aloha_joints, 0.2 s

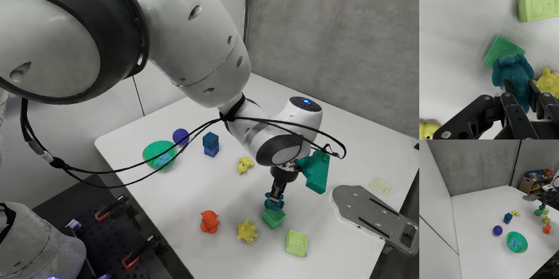R joints -29 39 3 -108 -8 145 -125, 566 -271 149, -3 -3 -100, -96 -28 3, 23. Camera 169 -393 737, 50 54 -68, 72 -70 -2
[-0.499, 0.674, 0.060, -1.878, -0.137, 2.533, -2.189, 0.26]

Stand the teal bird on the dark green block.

[-0.523, 0.749, 0.067, -1.823, -0.124, 2.554, -2.217, 0.00]
